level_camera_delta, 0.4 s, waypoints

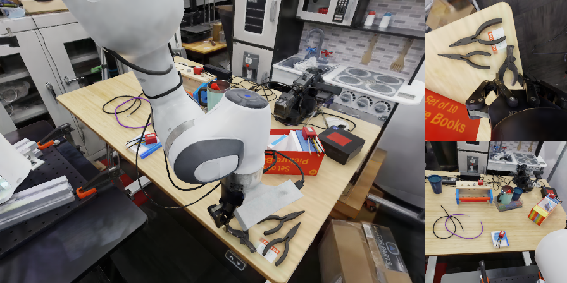R 50 518 328, -1 100 0, -86 -1 -51, 55. Camera 533, -1 63 78, 100 1 0

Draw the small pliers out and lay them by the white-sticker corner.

R504504503501499500459
